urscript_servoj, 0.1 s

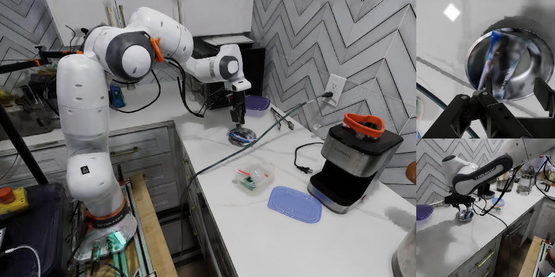R joints 1 13 15 -106 -22 118 78, 610 108 83, 6 -25 -97, 79 60 -11, 55. Camera 116 -560 583, 36 74 -58, 89 -45 -2
servoj([0.0237, 0.2292, 0.2646, -1.8487, -0.3805, 2.0575, 1.3620])
rq_move(97)

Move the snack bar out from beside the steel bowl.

servoj([-0.0831, 0.1931, 0.2476, -1.8711, -0.0908, 2.0874, 1.3008])
rq_move(81)
